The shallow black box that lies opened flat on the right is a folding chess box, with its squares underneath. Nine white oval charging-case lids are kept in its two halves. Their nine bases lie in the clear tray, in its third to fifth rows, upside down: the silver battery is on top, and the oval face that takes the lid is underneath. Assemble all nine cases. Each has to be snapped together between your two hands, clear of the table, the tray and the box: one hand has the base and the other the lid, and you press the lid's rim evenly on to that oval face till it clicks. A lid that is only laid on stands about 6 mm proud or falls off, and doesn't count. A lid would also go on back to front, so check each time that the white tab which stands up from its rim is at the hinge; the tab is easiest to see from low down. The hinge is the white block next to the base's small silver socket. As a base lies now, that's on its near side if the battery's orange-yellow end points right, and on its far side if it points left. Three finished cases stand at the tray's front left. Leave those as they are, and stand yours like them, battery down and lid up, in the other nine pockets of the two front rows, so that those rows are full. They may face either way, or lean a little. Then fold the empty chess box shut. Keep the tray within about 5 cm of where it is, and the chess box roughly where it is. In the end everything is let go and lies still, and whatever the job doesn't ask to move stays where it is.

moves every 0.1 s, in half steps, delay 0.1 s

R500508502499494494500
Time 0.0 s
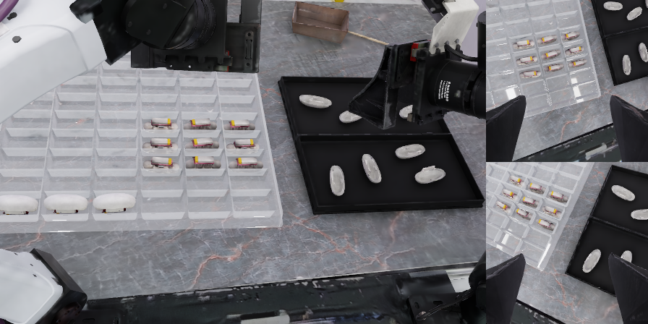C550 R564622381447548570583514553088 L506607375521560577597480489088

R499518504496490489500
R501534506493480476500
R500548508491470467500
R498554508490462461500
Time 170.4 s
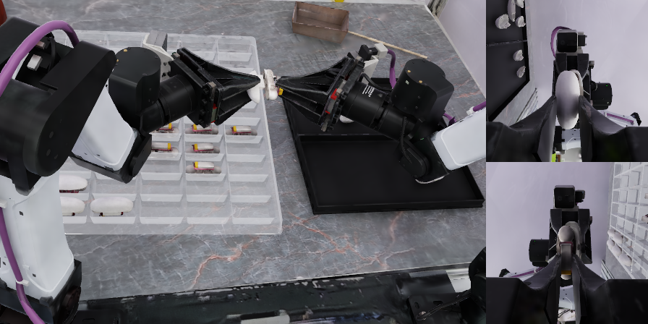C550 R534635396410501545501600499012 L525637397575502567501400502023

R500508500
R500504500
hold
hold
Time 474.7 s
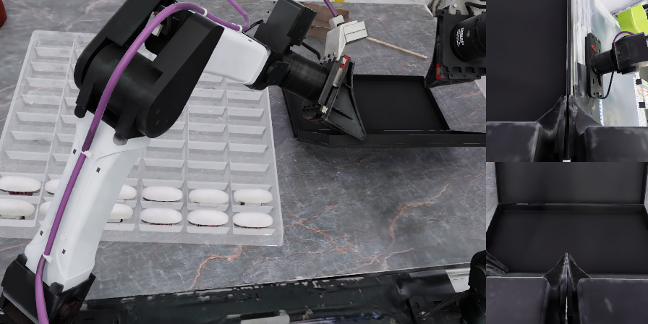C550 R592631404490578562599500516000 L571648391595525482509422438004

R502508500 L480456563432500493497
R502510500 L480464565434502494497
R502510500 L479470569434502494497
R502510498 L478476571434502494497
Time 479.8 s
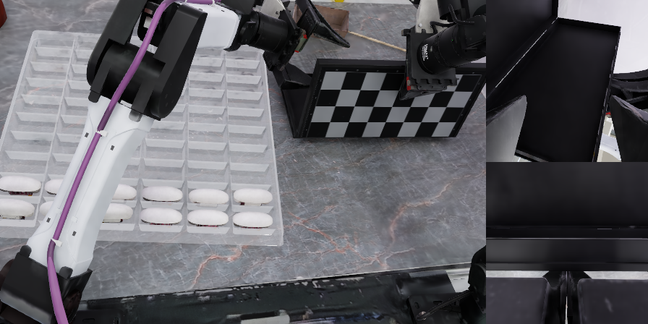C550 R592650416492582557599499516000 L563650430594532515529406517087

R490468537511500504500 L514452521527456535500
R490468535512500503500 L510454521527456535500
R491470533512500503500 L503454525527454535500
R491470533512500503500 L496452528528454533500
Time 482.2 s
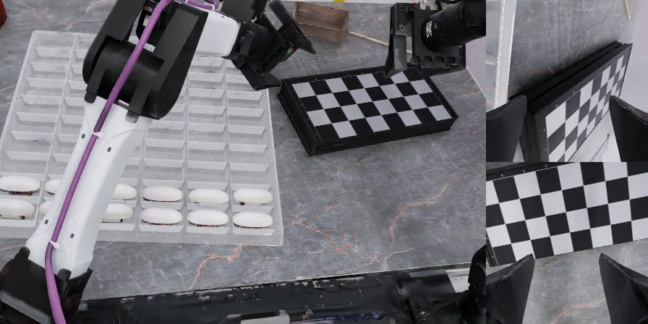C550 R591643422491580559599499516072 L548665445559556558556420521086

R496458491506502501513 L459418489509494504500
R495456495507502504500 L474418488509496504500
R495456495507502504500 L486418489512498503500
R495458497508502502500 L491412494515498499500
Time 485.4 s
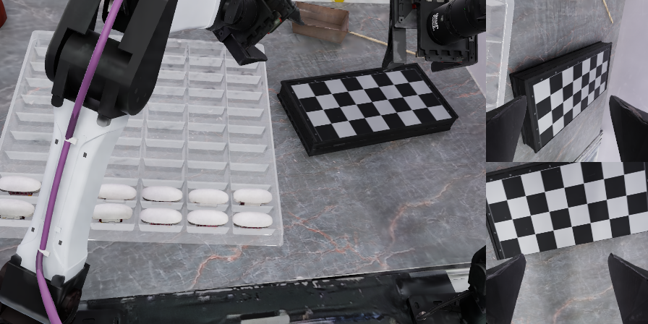C550 R591637420491579561599500515087 L540649443555556562557421520086

hold
hold
hold
hold
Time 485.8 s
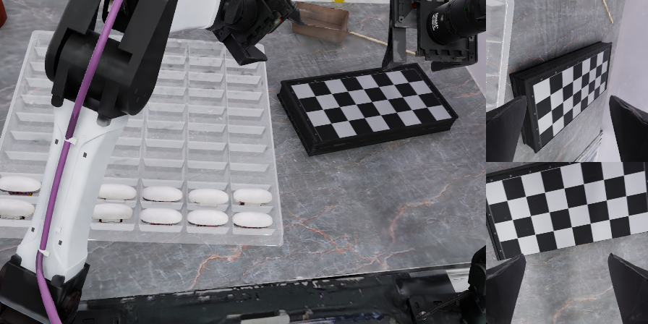C550 R591637420491578561599500515087 L540649443555556562557421520086

hold
hold
hold
hold
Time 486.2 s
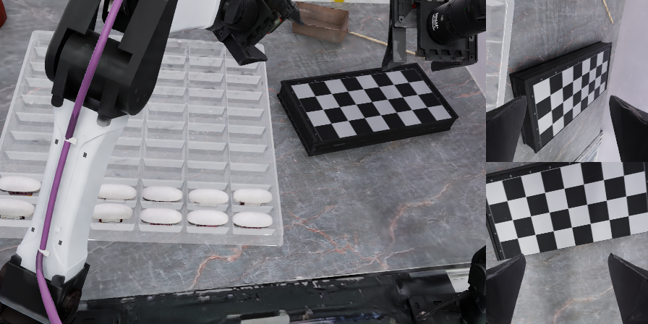C550 R591637420491578561599500515087 L540649443555556562557421520086

hold
hold
hold
hold
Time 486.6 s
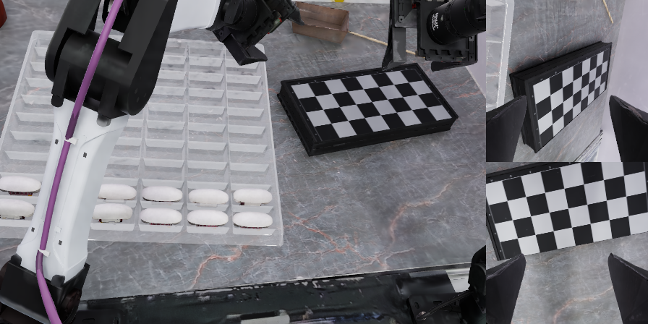C550 R591637420491578561599500515087 L540649443555556562557421520086

done
